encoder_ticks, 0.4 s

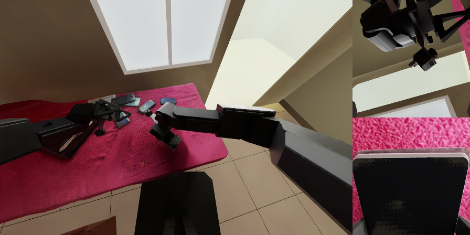R joints -49 8 86 -91 -59 -25 78, 435 86 66, -6 16 -98, 83 -54 -14, 74. L joints 41 -56 -83 69 -26 60 65, 483 250 181, 1 -100 0, 34 0 -94, 99. Torso joints 61. Base. Camera 220 24 563, 53 -1 -85, 0 -100 1
1496,2134,3032,1015,1378,1760,2938,74,2519,1409,1099,2831,1756,2728,2783,99,61,0,0,2048

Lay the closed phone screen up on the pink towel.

1461,2094,3134,1064,1363,1735,2919,58,2518,1409,1099,2831,1755,2728,2783,100,61,0,0,2048
